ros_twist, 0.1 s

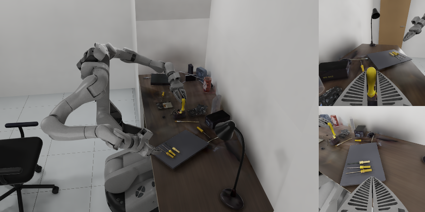R 287 -401 141, 66 35 -67, 47 -88 0, 0. L 530 99 132, 16 -94 -31, -99 -17 0, 24. Camera 122 -1543 1239, 12 82 -56, 99 -14 0

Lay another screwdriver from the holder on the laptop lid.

right_twist: {linear: {x: 0.000, y: 0.000, z: 0.000}, angular: {x: 0.00, y: 0.00, z: 0.00}}
right_gripper: {position: 0.000}
left_twist: {linear: {x: 0.001, y: 0.001, z: 0.052}, angular: {x: 0.00, y: 0.00, z: 0.00}}
left_gripper: {position: 0.000}
